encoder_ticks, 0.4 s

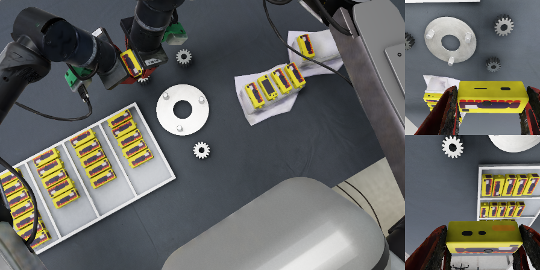R joints 41 161 -98 8 -70 157, 526 -28 217, 1 39 -92, -100 8 2, 60. L joints -42 172 -110 -10 73 -146, 528 -10 218, -3 -32 -95, 100 -7 0, 60. Camera 217 8 919, 15 -10 -98, -55 -84 0
2515,3880,935,2140,1257,3837,60,1567,4004,794,1930,2883,386,60

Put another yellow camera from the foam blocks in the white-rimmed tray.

2515,3880,935,2139,1257,3837,87,1568,4004,794,1930,2883,386,47
